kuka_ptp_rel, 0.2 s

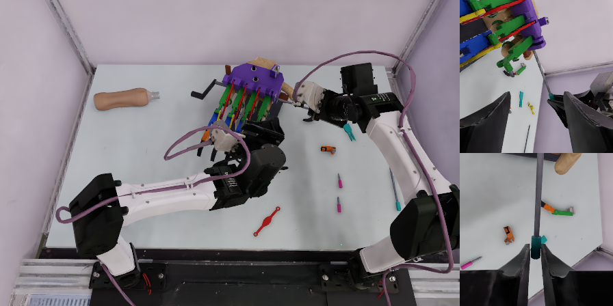R joints 11 87 81 -45 -14 -63, 389 -219 217, 56 36 -75, 83 -28 48, 11. L joints -66 95 69 3 -64 -85, 306 -53 263, 99 -1 -17, 15 -42 89, 62. Camera -174 18 958, 51 2 -86, 2 -100 -1

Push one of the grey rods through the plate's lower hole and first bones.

R: PTP_REL {A1 -0.08, A2 0.10, A3 0.34, A4 -0.24, A5 -0.04, A6 -0.05}
R: GRIP(8.8)
L: GRIP(62.6)
